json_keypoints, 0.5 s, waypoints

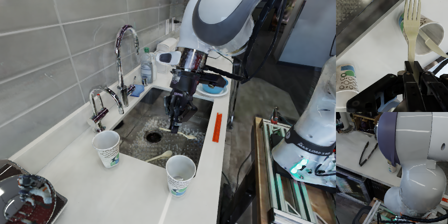R 421 217 367, 0 45 -89, -79 55 28, 9. Camera 321 553 692, 27 -75 -61, -92 -38 6
{"arm": {"points": [421.8, 163.7, 473.9, 432.9, 209.3, 362.5, 409.6, 225.5, 370.7]}}

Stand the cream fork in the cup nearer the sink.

{"arm": {"points": [375.9, 206.2, 491.3, 379.2, 298.6, 414.2, 359.4, 299.3, 416.8]}}
